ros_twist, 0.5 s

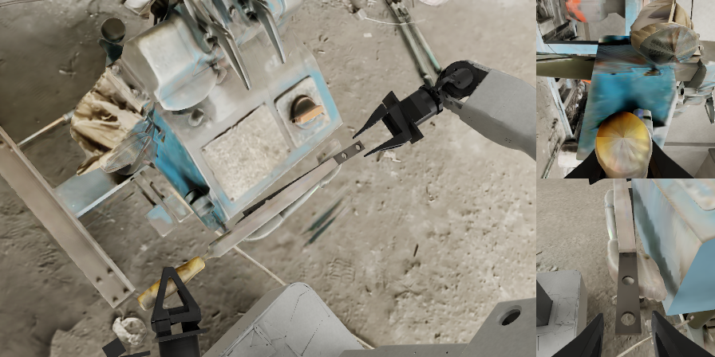R 363 -301 773, 12 91 -39, 99 -13 0, 37. L 409 126 771, 85 -52 0, 2 2 100, 25. Camera 402 275 1535, 3 -44 -90, -65 -69 32

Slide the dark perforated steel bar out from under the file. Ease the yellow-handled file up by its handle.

right_twist: {linear: {x: 0.000, y: 0.001, z: -0.001}, angular: {x: 0.00, y: 0.00, z: 0.00}}
right_gripper: {position: 0.038}
left_twist: {linear: {x: 0.000, y: 0.000, z: 0.000}, angular: {x: 0.00, y: 0.00, z: 0.00}}
left_gripper: {position: 0.000}
